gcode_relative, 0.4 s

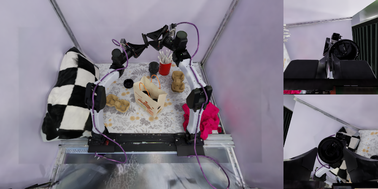R 508 -31 465, 61 78 13, 38 -15 -91, 75. L 507 8 410, 60 -75 29, -18 22 96, 8. Camera -184 4 957, 51 2 -86, 1 -100 -2

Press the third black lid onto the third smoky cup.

T1 G91 G1 X0.5 Y0.1 Z-1.4 A-0.5 B0.3 C-0.1 S0.0
T2 G91 G1 X-0.4 Y-0.9 Z1.4 A-0.1 B-0.2 C0.1 S0.0
